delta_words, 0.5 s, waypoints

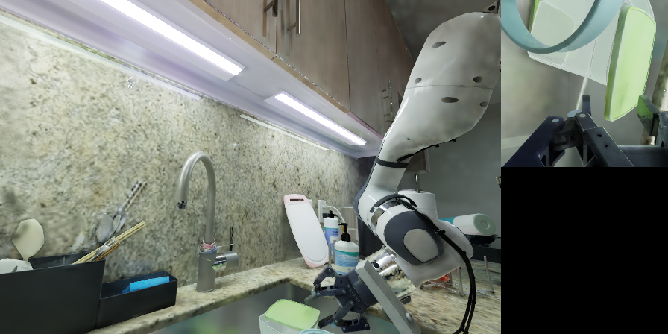R 166 250 538, -74 58 33, -54 -81 22, 50. Camera 230, -1 -18 98, 100 -4 0

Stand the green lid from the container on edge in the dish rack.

R left 3 down 3 away 2 tipnear 1 cw 1 open 1
